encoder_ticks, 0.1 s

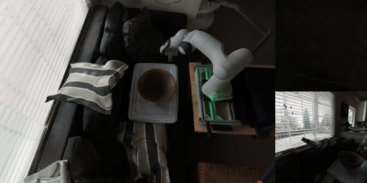R joints -51 94 -13 -69 42 161 -40, 253 -544 61, 2 -4 -100, -8 -100 4, 34. Camera 502 634 1547, 4 -45 -89, -100 -7 -1
1473,3119,1900,1265,2523,3880,1598,34

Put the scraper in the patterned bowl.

1473,3113,1900,1258,2525,3882,1595,25
